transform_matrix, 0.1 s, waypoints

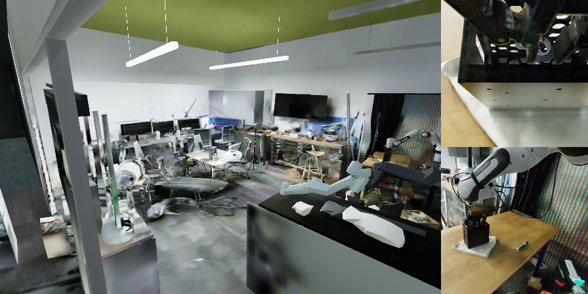R 654 94 99, -1 0 -100, -13 -99 0, 24. Camera -24 4896 1231, 71 -66 -25, -68 -73 0
matrix: 0.992 -0.128 -0.009 0.654 -0.128 -0.992 0.005 0.094 -0.009 -0.003 -1.000 0.099; gripper: 0.024

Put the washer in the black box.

matrix: 0.992 -0.126 -0.007 0.649 -0.126 -0.992 -0.002 0.094 -0.007 0.003 -1.000 0.093
